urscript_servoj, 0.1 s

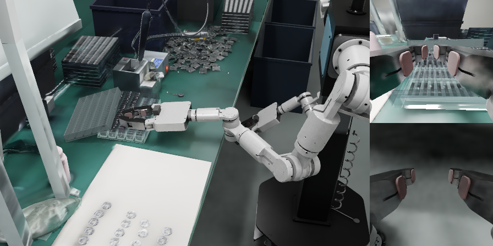R joints 77 -105 105 58 -59 8 -144, 410 -438 -418, 74 0 -67, 0 -100 0, 101. L joints -105 -92 142 -77 69 52 -85, 852 196 77, 99 2 -16, 2 -100 -3, 26. Torso joints 189. Base. Camera 302 1677 1165, 16 -80 -58, -98 -19 0
servoj([1.3506, -1.8284, 1.8371, 1.0038, -1.0300, 0.1320, -2.5088]) # right
rq_move(0) # right
servoj([-1.8379, -1.6084, 2.4777, -1.3385, 1.2020, 0.9060, -1.4866]) # left
rq_move(190) # left
set_torso([0.189])
set_base([0.000, 0.000, 0.0000])

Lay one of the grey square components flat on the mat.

servoj([-1.8379, -1.6084, 2.4777, -1.3388, 1.2009, 0.9060, -1.4862]) # left
rq_move(176) # left
set_base([0.000, 0.000, 0.0005])
